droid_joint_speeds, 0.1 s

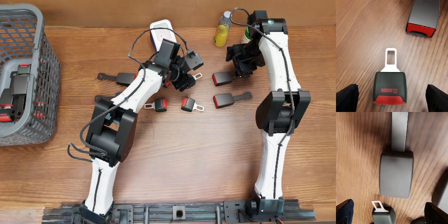R joints -2 145 142 -85 -15 75, 502 -223 92, 7 25 -97, -97 -20 -12, 67. L joints -25 130 100 -23 22 30, 484 -60 83, 33 -59 -74, -89 -45 -5, 65. Camera 35 46 888, 35 -3 -94, -4 -100 1

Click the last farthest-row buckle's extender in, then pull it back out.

[0.00, -0.05, -0.07, -0.26, 0.04, -0.04, 0.31, -0.02, -0.16, -0.16, -0.20, -0.02, -0.01, 0.32]
